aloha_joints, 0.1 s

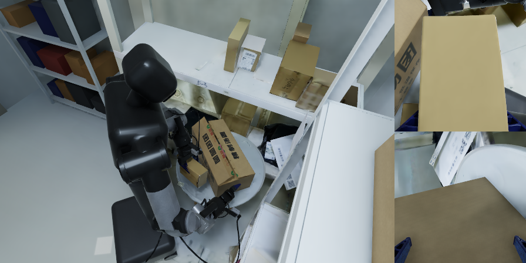R joints -13 -33 51 -57 -45 -34 5, 403 -197 98, 89 32 -34, -36 1 -93, 103. L joints -21 36 -57 -129 30 63 79, 201 -53 219, 15 -62 -77, -90 -41 15, 61. Camera 17 -617 1228, 22 61 -76, 94 -34 0
[-0.370, 0.636, -0.995, -2.243, 0.521, 1.105, 1.378, 0.59, -0.229, -0.584, 0.897, -0.988, -0.782, -0.599, 0.079, 1.00]

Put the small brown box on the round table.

[-0.328, 0.460, -1.109, -2.043, 0.279, 1.086, 1.345, 0.20, -0.229, -0.584, 0.897, -0.988, -0.782, -0.599, 0.079, 1.00]
